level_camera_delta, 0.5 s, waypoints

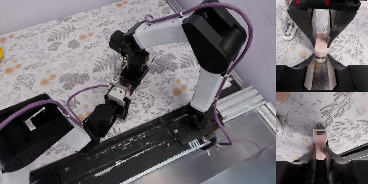R -34 650 358, -6 100 -8, 88 1 -48, 22. L -49 672 331, 44 26 86, 89 -1 -45, 27. Camera 690, 0 88 47, 100 0 0

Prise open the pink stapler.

R514481523474497514498 L500500500500501501485
